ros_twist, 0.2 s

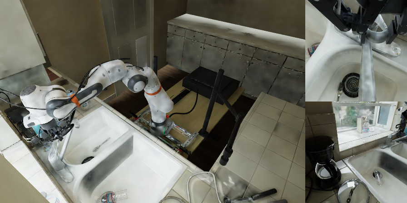R 640 -193 189, -3 0 -100, 48 -88 -2, 37. Camera 741 616 1001, -56 -51 -66, -67 74 0

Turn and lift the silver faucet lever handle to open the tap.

twist: {linear: {x: -0.005, y: -0.003, z: -0.004}, angular: {x: 0.00, y: 0.00, z: 0.00}}
gripper: {position: 0.007}
